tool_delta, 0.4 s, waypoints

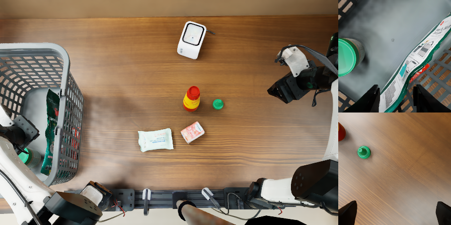R 338 669 307, -26 91 32, 80 1 61, 83. L -410 701 156, -12 95 28, 72 -11 69, 30. Camera 908, 0 95 31, 100 0 0

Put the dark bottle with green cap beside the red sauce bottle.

R500500500500500500499 L488461517519512468526
